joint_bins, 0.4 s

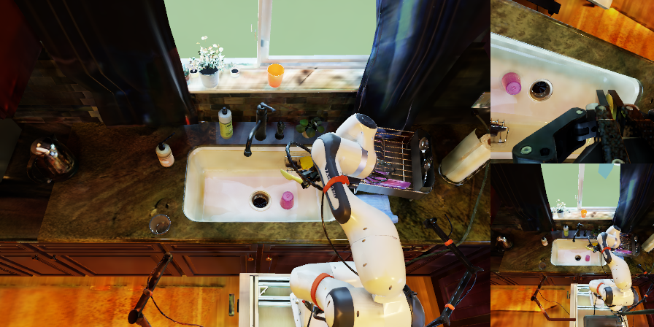R joints 6 -39 -8 -137 17 91 -25, 312 71 365, -13 37 -92, -36 85 39, 8. Camera -236 257 1456, 50 2 -87, 4 -100 -1

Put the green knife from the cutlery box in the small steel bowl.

159 123 145 96 176 168 118 0
